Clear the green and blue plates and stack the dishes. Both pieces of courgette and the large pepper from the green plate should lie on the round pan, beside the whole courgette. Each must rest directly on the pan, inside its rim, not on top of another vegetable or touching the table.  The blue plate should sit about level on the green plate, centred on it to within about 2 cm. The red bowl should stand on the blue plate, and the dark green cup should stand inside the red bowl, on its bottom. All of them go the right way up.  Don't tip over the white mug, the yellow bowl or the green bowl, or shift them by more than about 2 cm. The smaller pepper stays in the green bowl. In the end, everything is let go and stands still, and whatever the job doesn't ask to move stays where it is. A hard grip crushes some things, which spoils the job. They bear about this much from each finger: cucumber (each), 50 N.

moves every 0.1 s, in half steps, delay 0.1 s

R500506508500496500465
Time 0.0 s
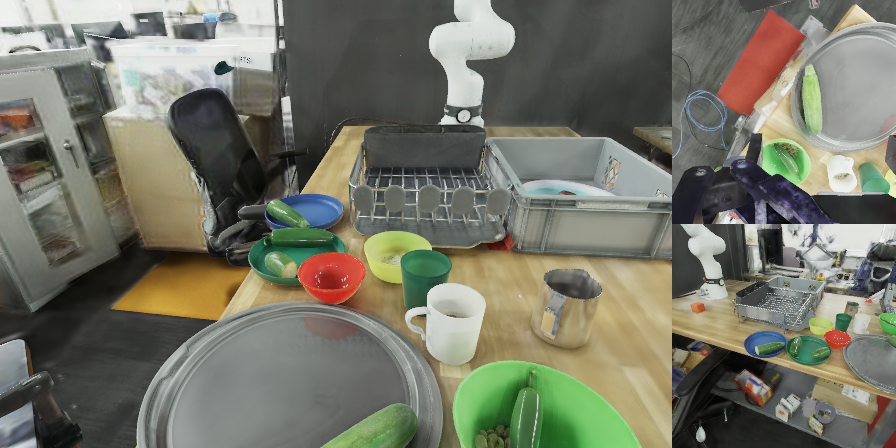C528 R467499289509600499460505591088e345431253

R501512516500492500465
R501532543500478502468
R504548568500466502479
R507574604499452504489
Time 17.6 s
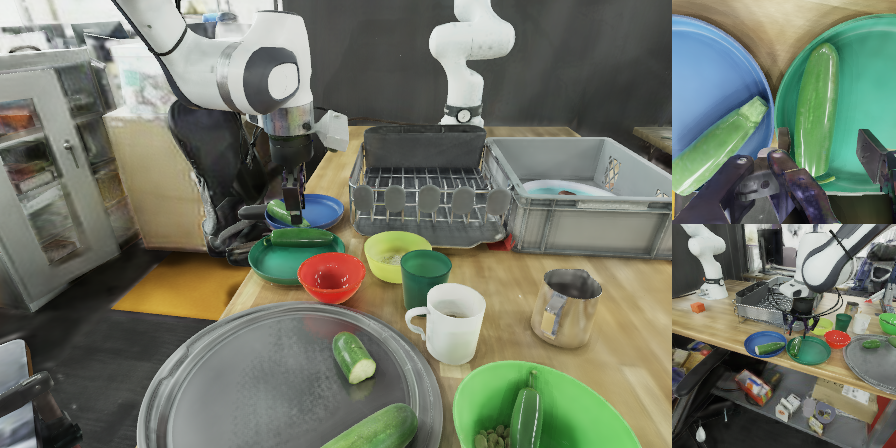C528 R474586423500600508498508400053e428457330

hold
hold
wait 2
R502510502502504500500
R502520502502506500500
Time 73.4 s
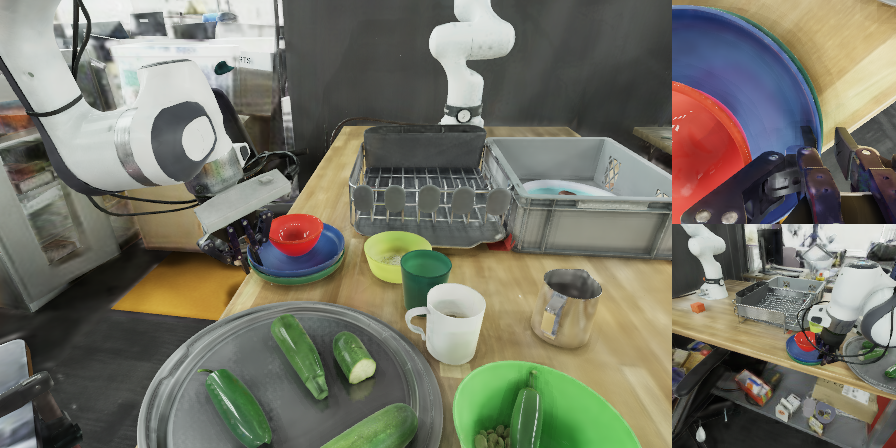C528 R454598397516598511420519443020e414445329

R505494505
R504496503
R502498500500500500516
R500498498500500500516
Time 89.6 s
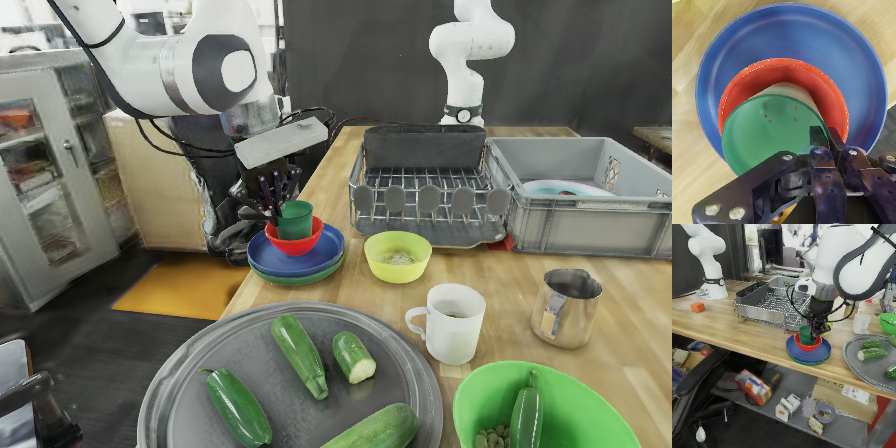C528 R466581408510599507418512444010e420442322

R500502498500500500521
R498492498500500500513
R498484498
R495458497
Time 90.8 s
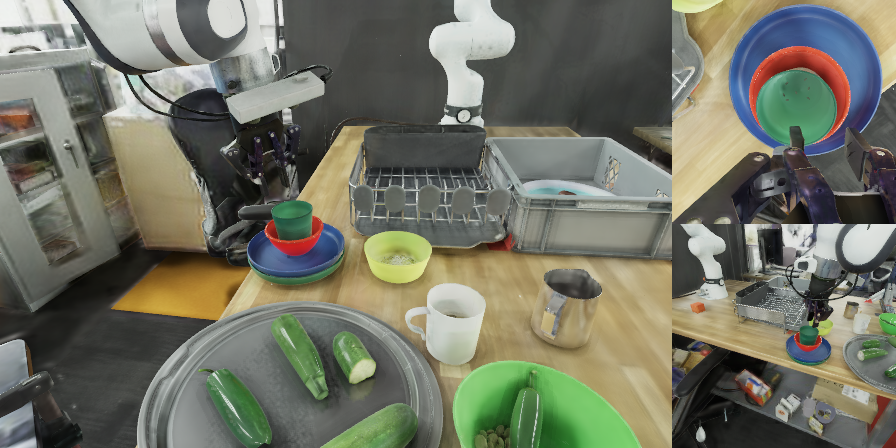C528 R467565410512599508418515445036e415436316

R481484474496498507500
R481486475496498507500
R480486477497496505500
R482486478497496505500
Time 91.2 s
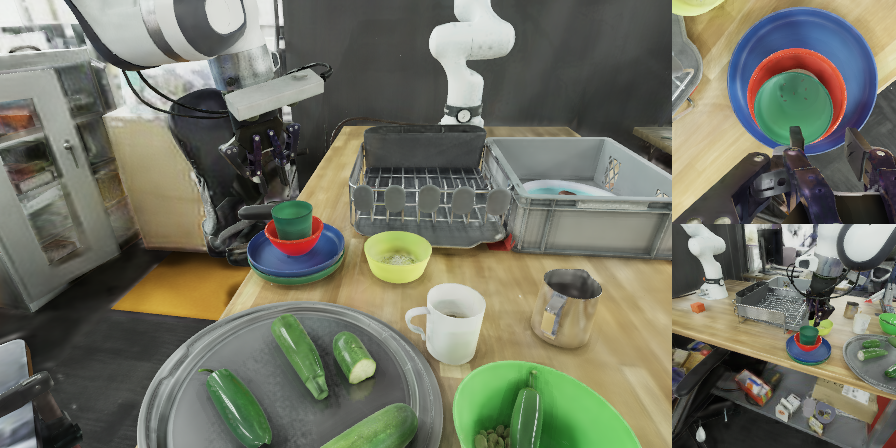C528 R467565409512599508418514445036e415435316

R482484478497496505500
R486486481497498505500
R491488486
R493494492
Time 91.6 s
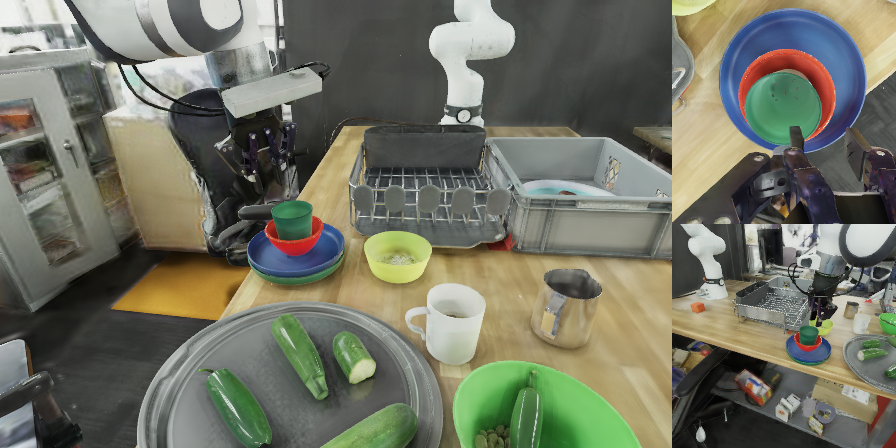C528 R465563407509599507418512444036e414434314

R496498497
hold
R502504502
R504504503
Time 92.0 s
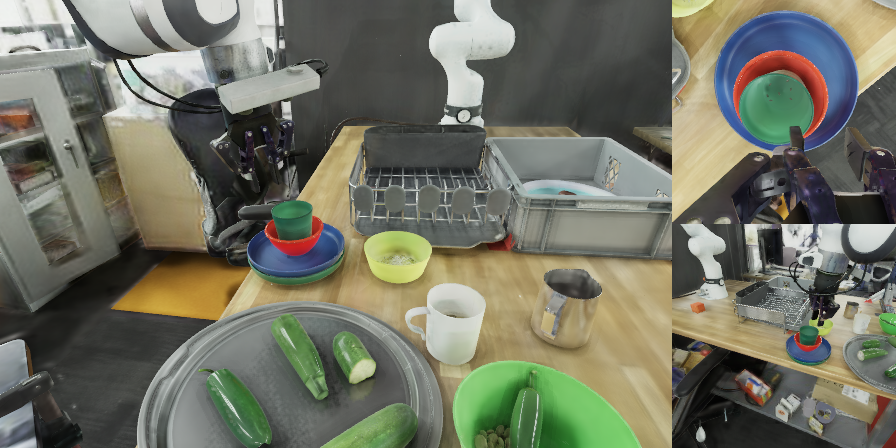C528 R464562406509599507418511444036e414433313

R504502503
R503502505
R501502504
R501502504
R501502504
R501502504
R501502504
R501502504
R501502504
R501502504
R501502504
R501502504
R501502504
R501502504
R502502502
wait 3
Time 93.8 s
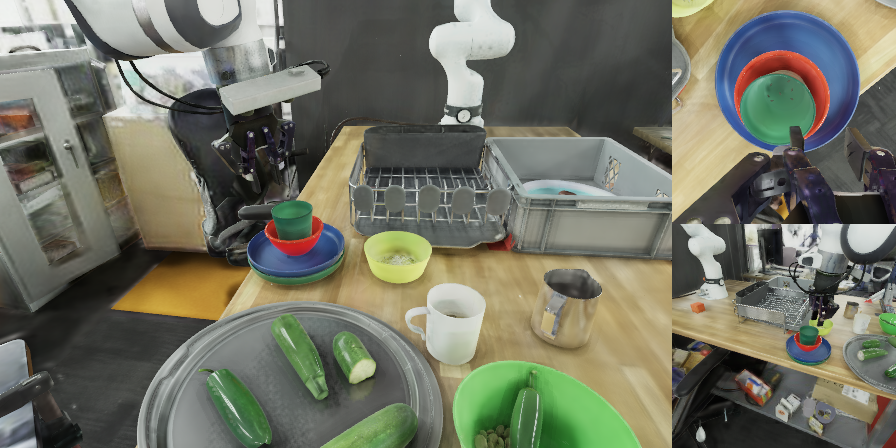C528 R464563406509599507418511444036e414433313

hold
hold
hold
hold
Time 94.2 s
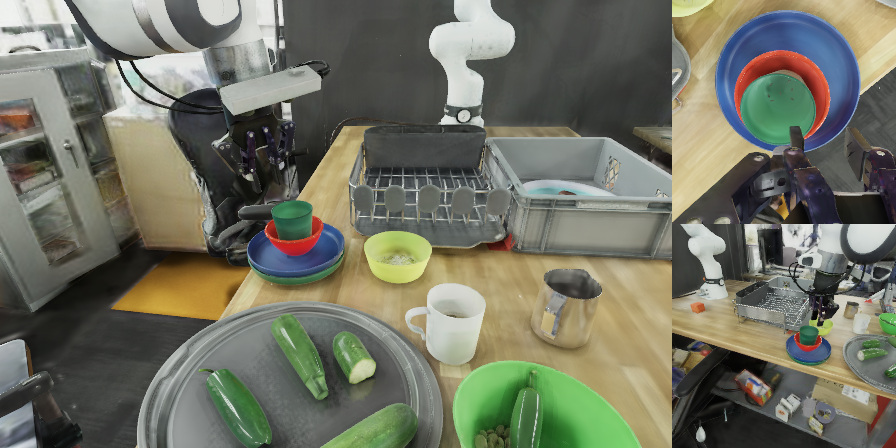C528 R464563406509599507418511444036e414433313

done
